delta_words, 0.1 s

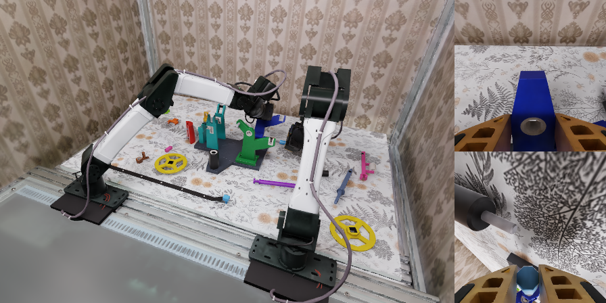R 232 563 851, -29 76 58, -31 50 -81, 16. L 138 471 939, 31 47 83, 94 0 -35, 33. Camera 598, 0 58 82, 100 0 0

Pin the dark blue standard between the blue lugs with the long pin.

R close 16 L right 1 down 11 near 2 tipnear 1 tipleft 1 close 33
